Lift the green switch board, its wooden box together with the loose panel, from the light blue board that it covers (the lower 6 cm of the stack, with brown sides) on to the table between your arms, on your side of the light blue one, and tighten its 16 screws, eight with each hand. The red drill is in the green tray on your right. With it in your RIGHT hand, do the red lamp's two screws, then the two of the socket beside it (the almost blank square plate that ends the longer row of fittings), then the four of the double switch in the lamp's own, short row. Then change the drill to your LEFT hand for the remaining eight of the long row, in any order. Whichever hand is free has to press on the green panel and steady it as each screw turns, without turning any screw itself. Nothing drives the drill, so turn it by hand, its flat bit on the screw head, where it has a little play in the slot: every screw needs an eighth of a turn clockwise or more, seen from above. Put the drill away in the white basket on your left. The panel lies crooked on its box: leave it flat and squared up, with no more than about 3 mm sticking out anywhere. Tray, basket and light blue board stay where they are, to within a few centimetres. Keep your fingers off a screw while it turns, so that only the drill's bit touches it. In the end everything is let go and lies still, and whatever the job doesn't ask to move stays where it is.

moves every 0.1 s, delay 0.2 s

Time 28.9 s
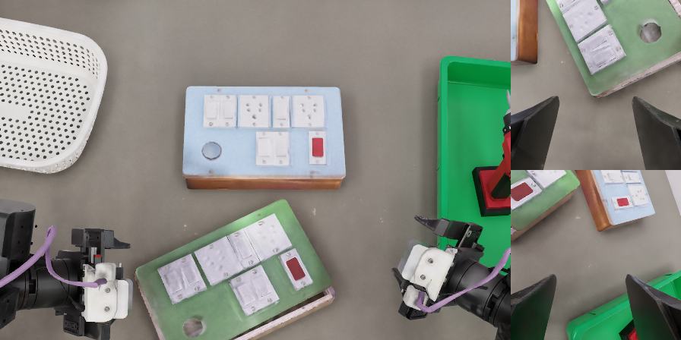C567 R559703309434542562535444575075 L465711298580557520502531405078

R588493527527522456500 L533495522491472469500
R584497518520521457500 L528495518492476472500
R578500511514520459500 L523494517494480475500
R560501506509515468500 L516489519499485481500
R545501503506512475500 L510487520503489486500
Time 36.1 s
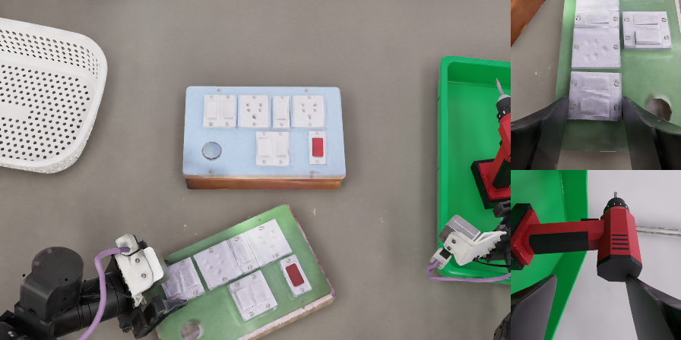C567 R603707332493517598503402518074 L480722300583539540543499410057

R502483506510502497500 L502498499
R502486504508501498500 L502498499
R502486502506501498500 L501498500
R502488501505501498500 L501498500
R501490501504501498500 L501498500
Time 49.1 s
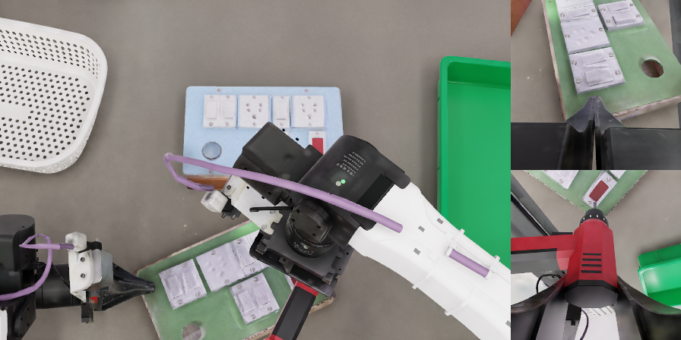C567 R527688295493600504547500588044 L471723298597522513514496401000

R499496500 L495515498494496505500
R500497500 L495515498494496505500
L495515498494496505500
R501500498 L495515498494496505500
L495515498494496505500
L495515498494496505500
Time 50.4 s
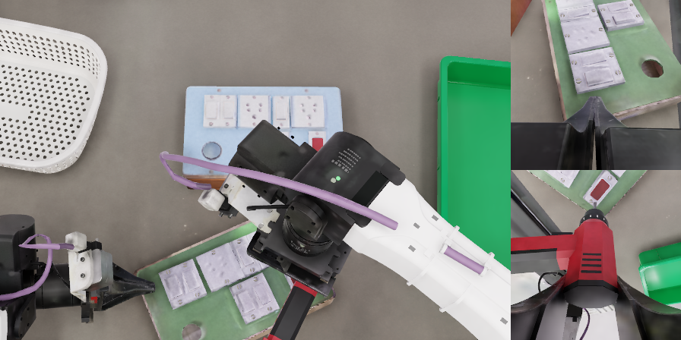C567 R526688295494600503547500588044 L471723298597522513514496401000

R499507497498499497490 L495515498494496505500
R500506498 L495515498494496505500
R501504499 L496515498494496505500
R502503499 L496515498494496505500
R502502499 L495515498494496505500
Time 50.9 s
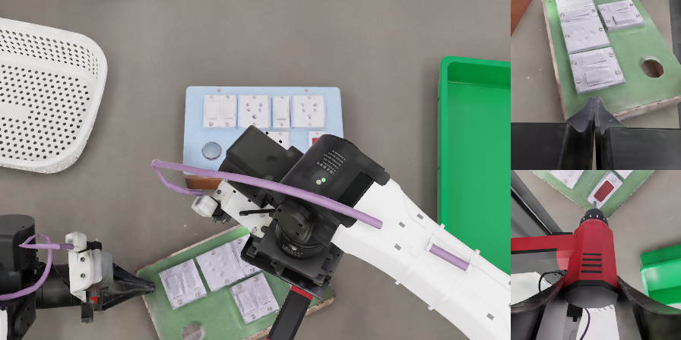C567 R525689294496600501546500589044 L471723298597522513514496401000

R502502499 L495515498494496505500
R502502499 L495515498495496505500
R502502499 L495515497494497505500
R502502499 L495515498494497505500
R502502499 L495515497494496505500
R502502499 L495514498495496505500
R502502499 L495514498494496505500
R502502499 L495515497494496505500
R502502499 L495515497494496505500
R501502499 L495515497494496505500
L495515498494496505500
L495515498494496505500
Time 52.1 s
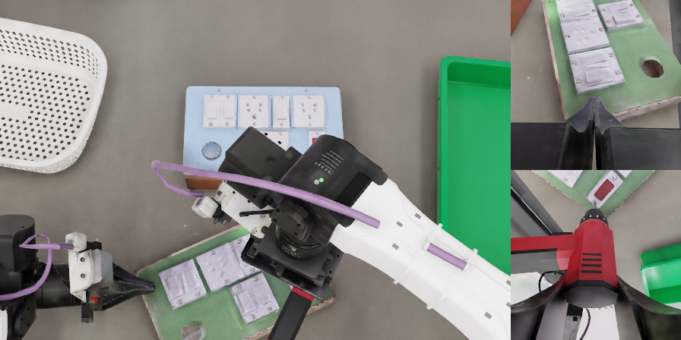C567 R526690294497600501546501589044 L471723298597522513514496401000

L495515497494496505500
L495515498494496505500
R499502501499500500490 L495515497494496505500
R499505501499500499490 L495515497494496505500
R498507501498500498490 L495515497494496505500
R498509501497499497490 L495515497494496505500
R497510502497499497490 L495515497494496505500
R498509502498500498490 L495515498494496505500
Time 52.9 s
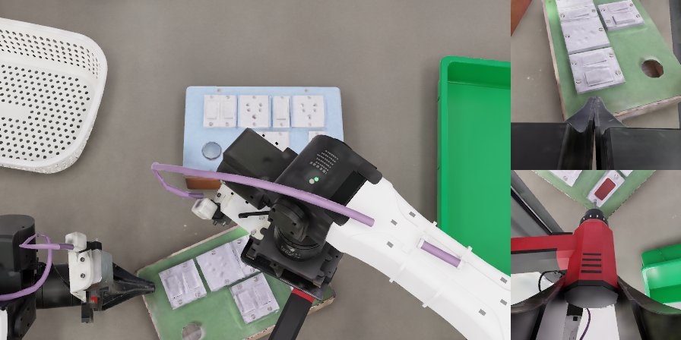C567 R526692294500600499546501589044 L471723298597522513514496401000

R497511502497500497490 L495515497494496505500
R497514502496499496490 L496515497494496505500
R497513502496499496490 L496515497494496505500
R497513502497499496490 L495515497494496505500
R498513502497499497490 L495515498494496505500
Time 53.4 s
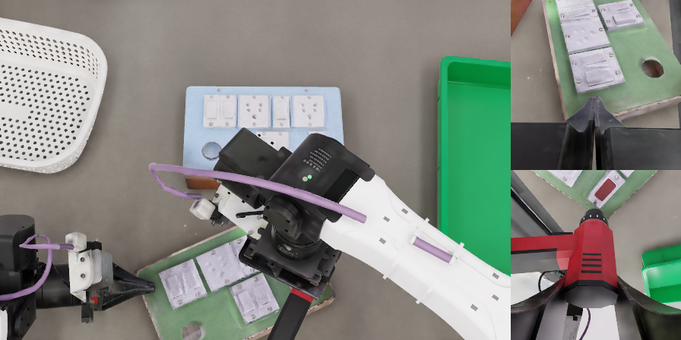C567 R526692294500600498546501589044 L471723298597522513514496401000

R498513501497499497490 L495515498494496505500
R498513501497499497490 L496514498494497505500
R498513501497500497490 L496514498494497505500
R498513502497500497490 L495514498494496505500
R498513501497499497490 L495514498495496505500
R497513501497510497490 L496513498495497505500
R497513501498521497490 L496514498494497505500
R496513501498544496490 L495514498494496505500
R495514501498562496490 L495514498494496505500
R494513503498577496490 L495514498494497505500
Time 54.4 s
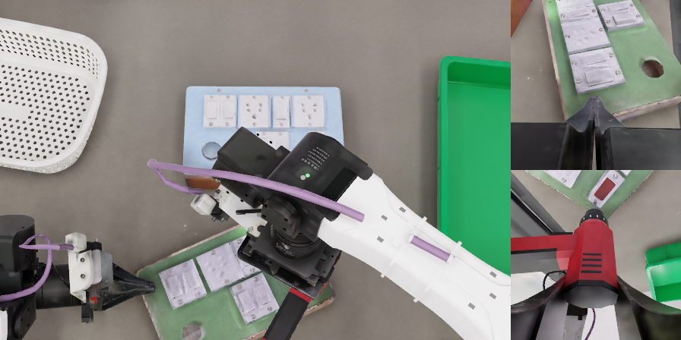C567 R525692294501600499553501584044 L471723298597522513514497401000

R493513503498584496490 L496514498494497505500
R493513504499587495490 L496514498494496505500
R493513505499588495490 L495513498495496505500
R494513505499583494490 L495514498495496505500
R495513506500579494490 L495514498494497505500
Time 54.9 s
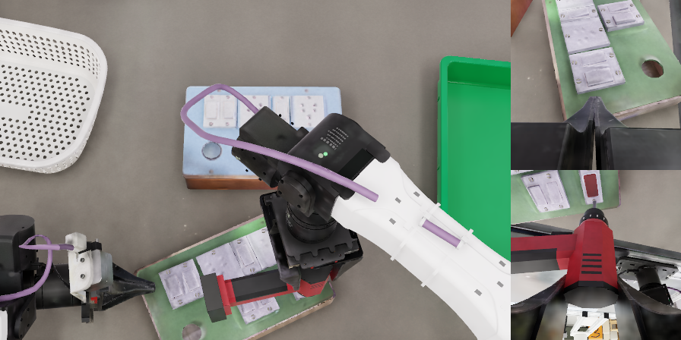C567 R524692294501600497599500515044 L471723298597522513514497401000

R500499503503556500490 L496514498494496505500
R505484499507536505490 L496514498494496505500
R509476496510519508490 L495514498494496505500
R510467495511510510490 L495514498494496505500
R507470497511498509490 L495514498494497505500
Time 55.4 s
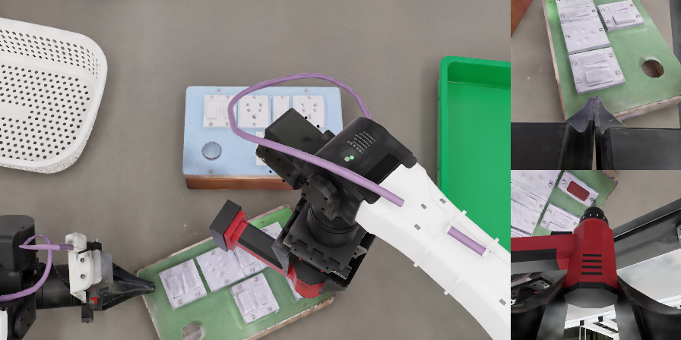C567 R523692293501600498583498444044 L471723298597522513514497401000

R505478499509487507490 L495514498494496505500
R506489499507465503490 L496514498494496505500
R507494499507445500490 L495514498494496505500
R508494502508428500490 L495514498494496505500
R509494505509418499490 L495514498494497505500
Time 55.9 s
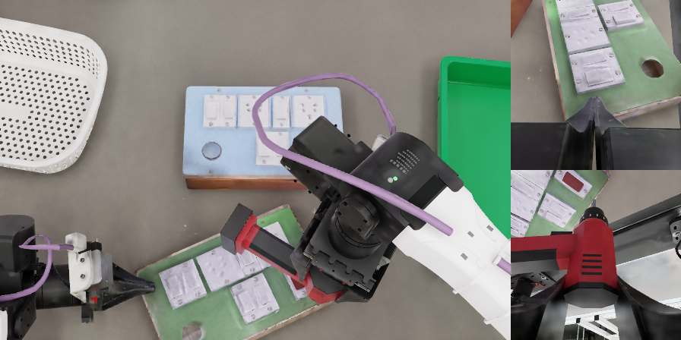C567 R527686290496600503589505454044 L471723298597522513514497401000

R508494511509411499490 L496514498494496505500
R507493516509408499490 L496514498494496505500
R504492522508407500490 L495514498494496505500
R502492525508407499490 L495514498494496505500
R496492528508406499490 L495514498494496505500
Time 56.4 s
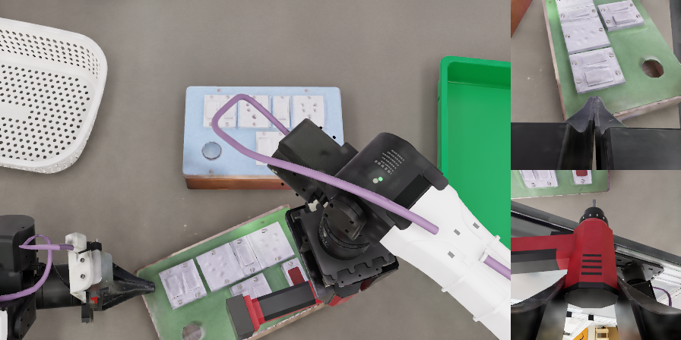C567 R533686290496600502585502552044 L471723298597522513514497401000

R492493530507406499490 L496514498494496505500
R486492531507405499490 L496514498494496505500
R481492532507406499490 L495514498494496505500
R476493529506408499490 L495514498494496505500
R472494527505410499490 L495514498494496505500
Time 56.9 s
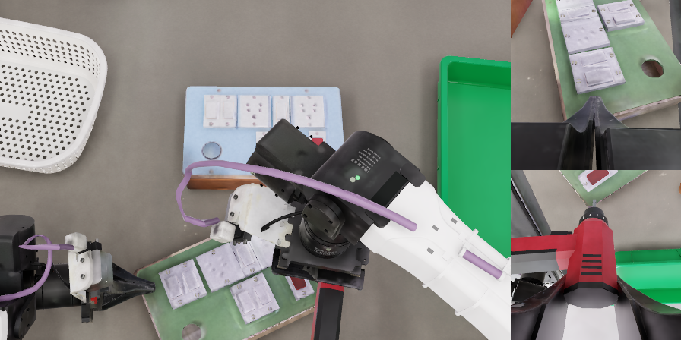C567 R532687298496600501497498600044 L471723298597522513514497401000

R472500523503426498490 L496514498494497505500
R473505519500442497490 L496514498494496505500
R479507513499463497490 L495514498494496505500
R484506509499477498490 L495514498494496505500
R490501505500487500490 L495514498494497505500
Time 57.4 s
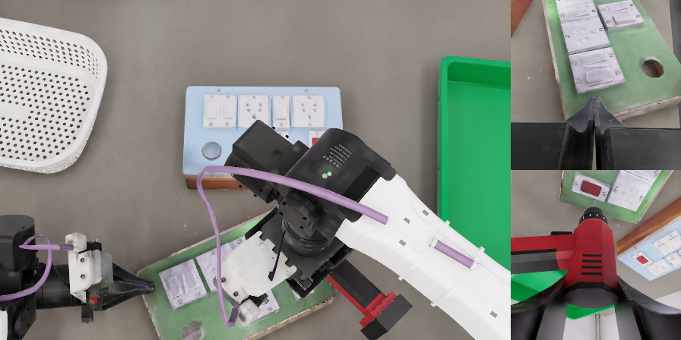C567 R525690306500600499426501567044 L471723298597522513514497401000

R493495503501492502490 L496514498494496505500
R494493502502495502490 L496514498494496505500
R495493502502496502490 L495514498494496505500
R495493502502497502490 L495514498494496505500
R495493502502497502490 L495514498494496505500
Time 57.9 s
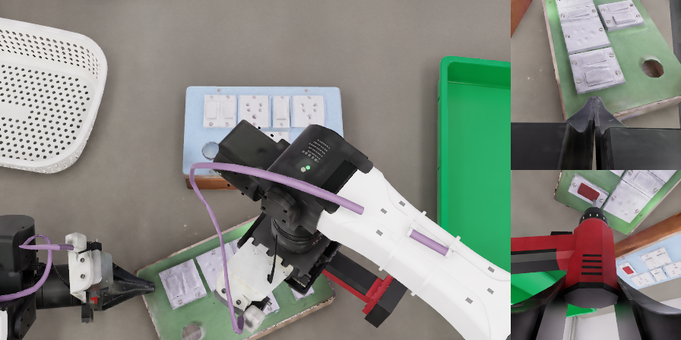C567 R523692307502600497420503560044 L471723298597522513514497401000

R495493502501497502490 L495514498494496505500
R497495501 L496514498494496505500
R499498500 L495514498494496505500
L495514498494496505500
R502501499 L495514498494497505500
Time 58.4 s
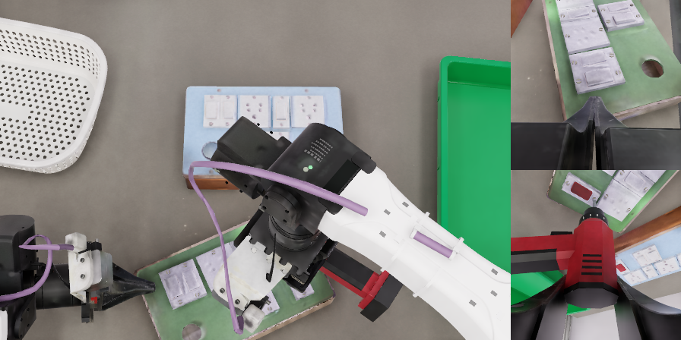C567 R522690308499600499419500558044 L471723298597522513514497401000

R502501499 L495514498494496505500
R502501499 L496514498494496505500
L496514498494496505500
L495514498494496505500
L495514498494496505500
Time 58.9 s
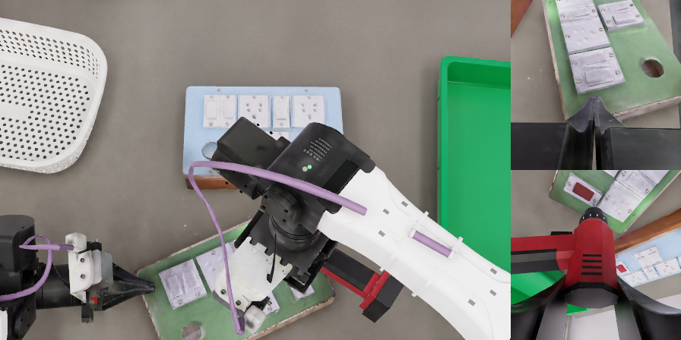C567 R522690308500600498418501558044 L471723298597522513514497401000

R500500502 L495514498494496505500
R500500504500501500490 L495514498494496505500
R501501506 L495514498494496505500
R501500507500502501490 L496514498494496505500
R501499506 L495514498494496505500
R501498506 L495514498494496505500
R501498505 L495514498494496505500
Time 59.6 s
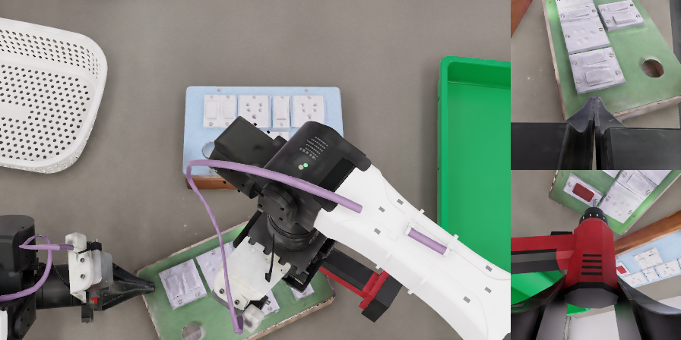C567 R522690308500600497418502558044 L471723298597522513514497401000

R501499504 L496514498494496505500
R501499504 L496514498494496505500
R501499504 L495514498494496505500
R501499503 L495514498494496505500
R501500502 L495514498494496505500
L495514498494497505500
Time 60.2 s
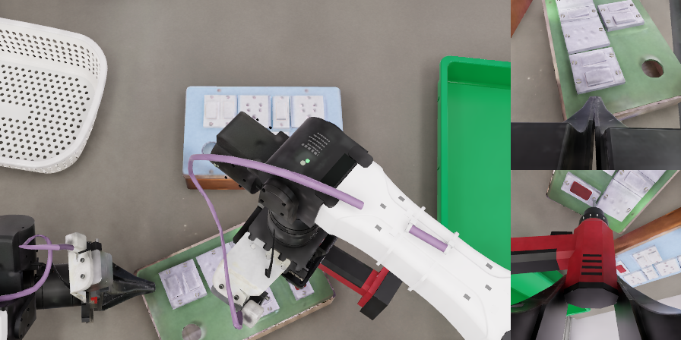C567 R522690309500600498419501559044 L471723298597522513514497401000

L496514498494496505500
L495514498494496505500
L495514498494496505500
L495514498494496505500
L495514498494496505500
R500503500500500499490 L496514498494496505500
R499506501499500498490 L495514498494496505500
R499508501 L495514498494496505500
R498511501498500497490 L495514498494497505500
R498512501498500496490 L495514498494496505500
R498512502498500496490 L496514498494496505500
R498513501498500496490 L496514498494496505500
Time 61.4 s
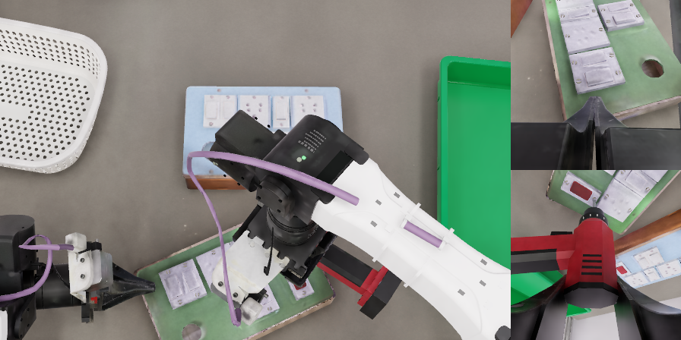C567 R522691309501600497419503559044 L471723298597522513514497401000

R498515501497500496490 L495514498494496505500
R498515501497500496490 L495514498494496505500
R498515501497500496490 L495514498494496505500
R498515501497500496490 L496514498494496505500
R499515501498500496490 L496514498494496505500
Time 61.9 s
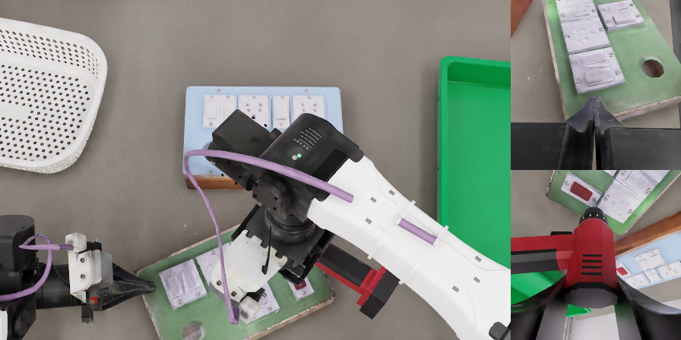C567 R521692309502600496419504559044 L471723298597522513514497401000

R499515501498500496490 L495514498494496505500
R499515501498500496490 L495514498494496505500
R499515501498500496490 L495514498494496505500
R499515501498500496490 L496514498494496505500
R500515500498511496490 L495514498494496505500
R501515499499522496490 L495514498494496505500
R502515496500544496490 L495514498494496505500
R503515494500563496490 L496514498494496505500
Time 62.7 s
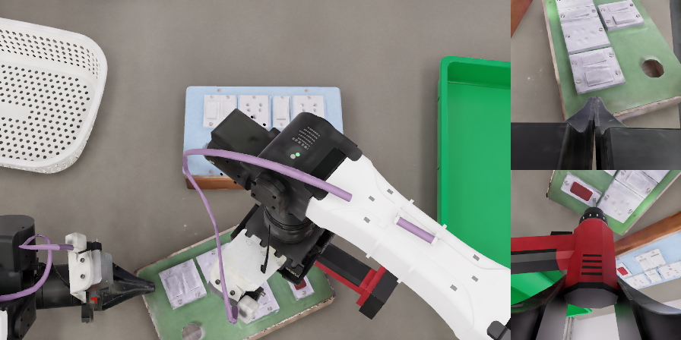C567 R521692309502600496421504561044 L471723298597522513514497401000

R502514492500576496490 L495514498494496505500
R501514491500584496490 L495514498494496505500
R500514491500587496490 L495514498494496505500
R499514491500589496490 L496514498494496505500
R497515492500585496490 L496514498494496505500
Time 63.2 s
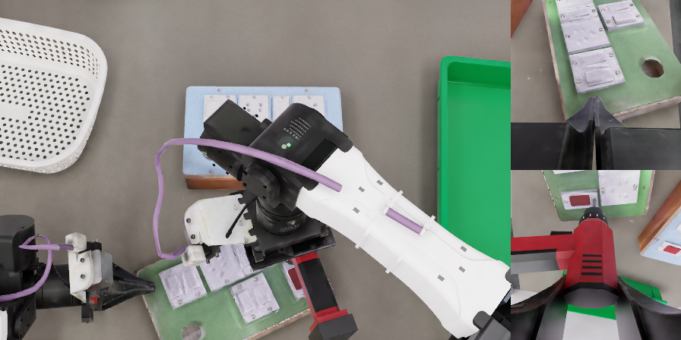C567 R522692307501600496480504598044 L471723298597522513514497401000

R496514493500581496490 L495514498494496505500
R499500493501558500490 L495514498494496505500
R502486493504537504490 L495514498494496505500
R506478492506520506490 L495514498494496505500
R509471490508511508490 L495514498494496505500
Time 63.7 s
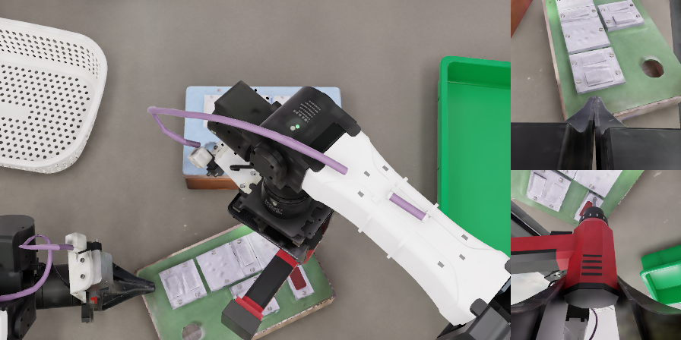C567 R522692304499600498565502576044 L471723298597522513514497401000

R508471491508507508490 L496514498494496505500
R505475493507504508490 L496514498494496505500
R502483496505503506490 L495514498494496505500
R501490497503503504490 L495514498494496505500
R500491497503503504490 L495514498494496505500
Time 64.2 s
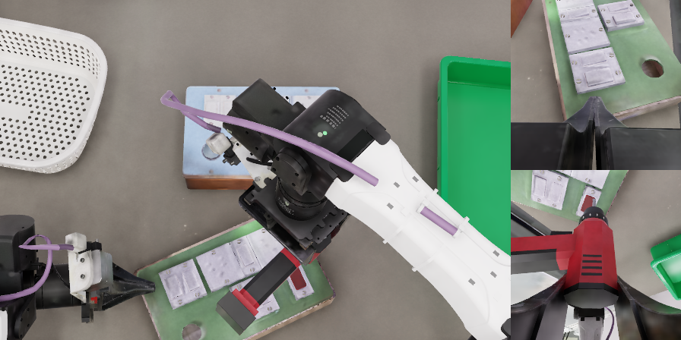C567 R524687303495600503570501571044 L471723298597522513514497401000

R500491497503502504490 L496514498494496505500
R500491497503502504490 L495514498494496505500
R500491498502501504490 L495514498494496505500
R499494499502501503490 L495514498494496505500
R498499501 L496514498494496505500
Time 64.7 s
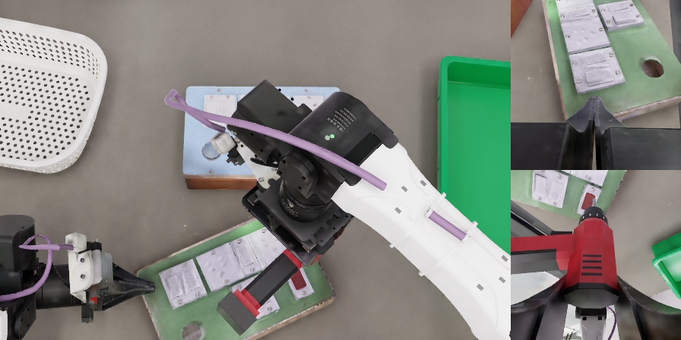C567 R524685302494600504571501570044 L471723298597522513514497401000

R498502502 L495514498494496505500
R498503502 L495514498494496505500
R497503502 L495514498494496505500
R498502502 L495514498494496505500
R498502502 L496514498494496505500
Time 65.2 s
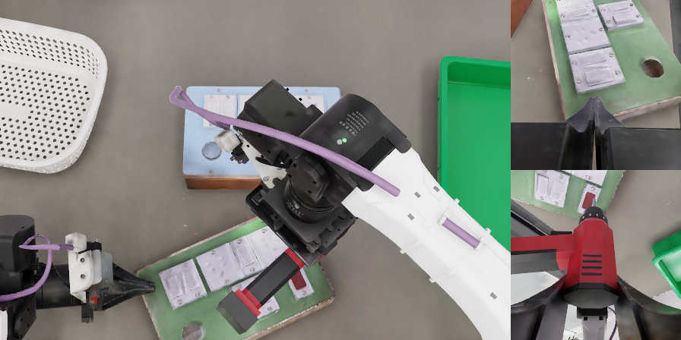C567 R525684301493600506572501569044 L471723298597522513514497401000

R499502501 L495514498494496505500
R499502501 L495514498494496505500
R499502501 L495514498494496505500
L495514498494496505500
L495514498494496505500
L495514498494496505500
L496514498494496505500
L495514498494496505500
L495514498494496505500
R499502501500492499490 L495514498494496505500
R499501502500484498490 L495514498494496505500
R497500505502464497490 L495514498494496505500
R494499508503447496490 L496514498494496505500
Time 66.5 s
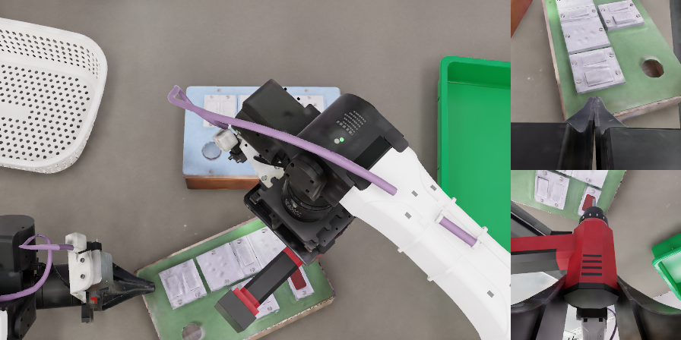C567 R524685302493600506570501572044 L471723298597522513514497401000

R489498511504434496490 L496514498494496505500
R486497511504428496490 L495514498494496505500
R487502511502439495490 L495514498494496505500
R489508510499451494490 L495514498494496505500
R492509508498469494490 L496514498494496505500
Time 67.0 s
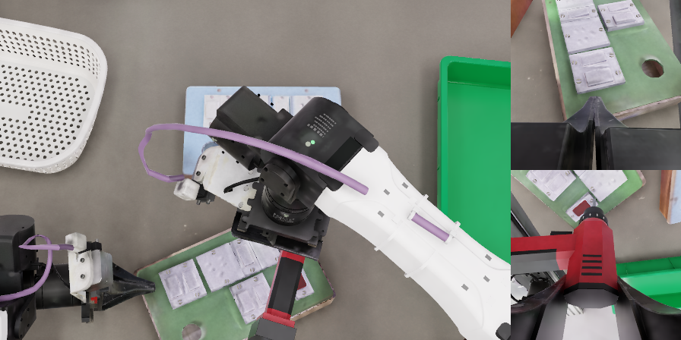C567 R521687306494600504513497599044 L471723298597522513514497401000

R495508504498481495490 L496514498494496505500
R498502500499489497490 L495514498494496505500
R499496498500492499490 L495514498494496505500
R500494497500494499490 L495515498494496505500
R500494497500495499490 L495514498494496505500
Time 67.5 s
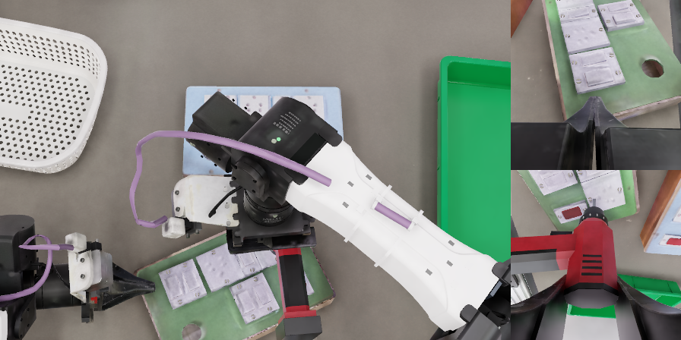C567 R518692309498600500490500599044 L471723298597522513514497401000

R500494496500496499490 L495514498494496505500
R500494496500497499490 L496514498494496505500
R501495496 L496514498494496505500
R503497496 L495514498494496505500
R504499497 L495514498494496505500
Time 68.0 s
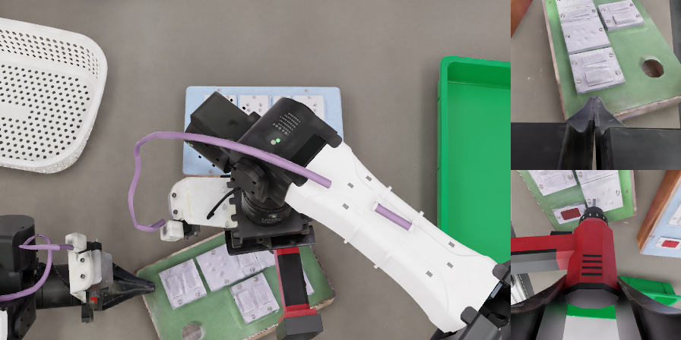C567 R517690309497600501486499599044 L471723298597522513514497401000

R504500498 L495514498494496505500
R502500499 L496514498494496505500
L495514498494496505500
L495514498494496505500
L495514498494497505500
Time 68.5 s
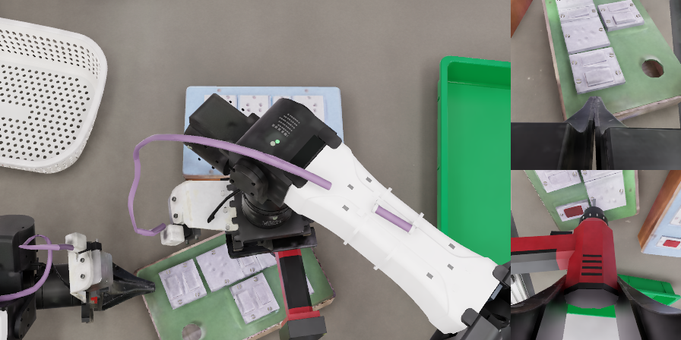C567 R518690308498600500485500599044 L471723298597522513514497401000

L496514498494496505500
L495514498494496505500
L495514498494496505500
L495514498494496505500
R502500499 L496514498494496505500
R503499499 L496514498494496505500
R503499499 L495514498494496505500
R504499499 L495514498494496505500
R504499499 L495514498494496505500
R504499499 L495514498494496505500
R503499499 L496514498494496505500
R503499499 L496514498494496505500
R503499499 L495514498494496505500
R503499498 L495514498494496505500
R503499499 L495514498494496505500
R503499498 L496514498494497505500
R503499498 L495514498494496505500
R503499498 L495514498494496505500
R503499498 L496514498494496505500
R502499499 L496514498494496505500
R502498499 L495514498494496505500
R502498499 L495514498494496505500
R502498499 L495514498494496505500
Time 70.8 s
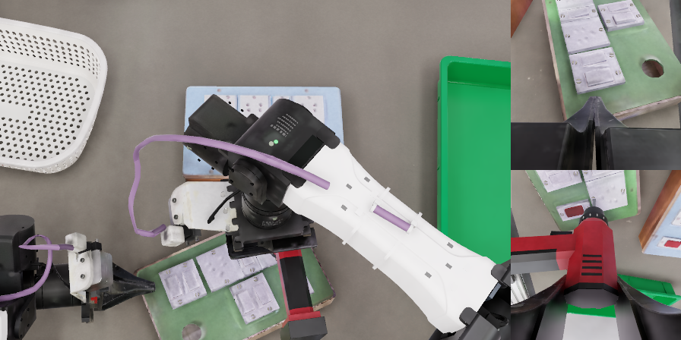C567 R518691308499600499485500599044 L471723298597522513514497401000

R501498499 L495514498494496505500
R501498500 L495514498494496505500
L496514498494496505500
L496514498494496505500
L495514498494496505500
L495514498494496505500
R500502501 L495514498494496505500
R499504501499500499490 L496514498494496505500
R498507501499500498490 L496514498494496505500
R498509501498500497490 L495514498494496505500
R498512501498500497490 L495514498494496505500
R497514501497500496490 L495514498494496505500
R497517502496500496490 L496514498494497505500
R496519502496500495490 L495514498494496505500
R496518502496500495490 L495514498494496505500
R496518502496500495490 L495514498494496505500
R497516502497500496490 L496514498494496505500
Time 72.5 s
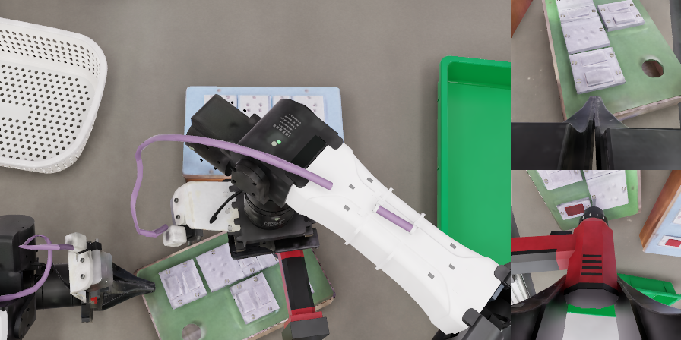C567 R519691308499600499485501599044 L471723298597522513514497401000

R497514501497500496490 L496514498494496505500
R497513501497500496490 L495514498494496505500
R497513501497500496490 L495514498494496505500
R497512501497500497490 L495514498494496505500
R498511501498500497490 L496514498494497505500
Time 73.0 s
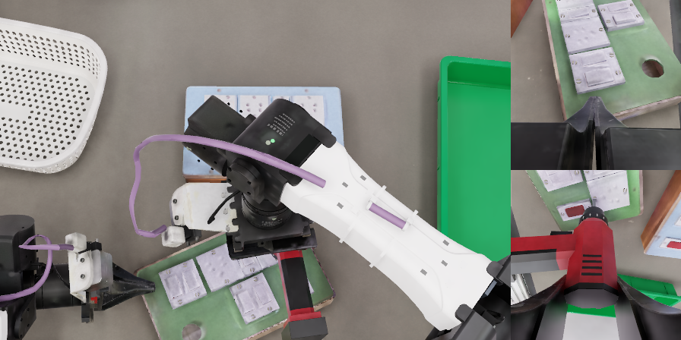C567 R518692308500600498485502599044 L471723298597522513514497401000

R498511501498500497490 L496514498494496505500
R498511501498500497490 L495514498494496505500
R498511501498500497490 L495514498494496505500
R498511501 L495514498494497505500
R498511501 L496514498494496505500
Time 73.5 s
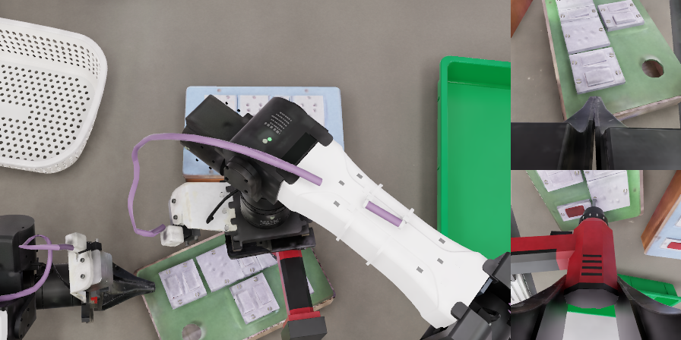C567 R518692308501600497485503599044 L471723298597522513514497401000

R498510500 L496514498494496505500
R499511499499511498490 L495514498494496505500
R499511498499522498490 L495514498494496505500
R498511495500545498490 L495514498494496505500
R497511494500563498490 L496514498494496505500
R495511494500577498490 L495514498494496505500
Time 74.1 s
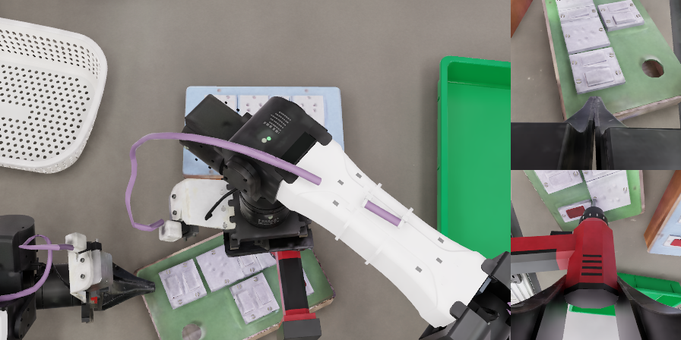C567 R518692308501600498494502600044 L471723298597522513514497401000

R494511494500585498490 L495514498494496505500
R492511496500588498490 L495514498494497505500
R490511497500590498490 L495514498494496505500
R489511499499585497490 L496514498494496505500
R489511502499580497490 L496514498494496505500
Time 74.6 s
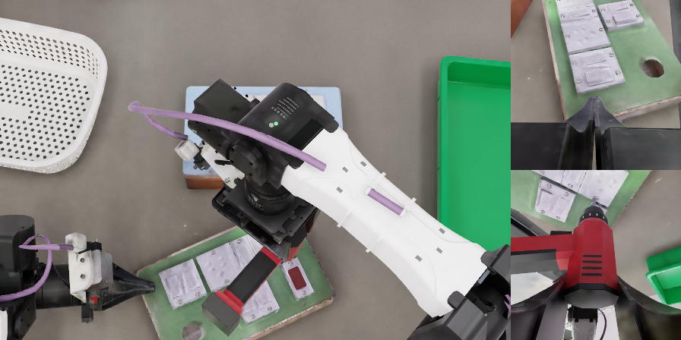C567 R517692305500600499578501563044 L471723298597522513514497401000

R494497500502558501490 L495514498494496505500
R499482498505537505490 L495514498494496505500
R504474495507520507490 L495514498494497505500
R507466493509511509490 L495514498494496505500
R504467499509503509490 L495514498494496505500
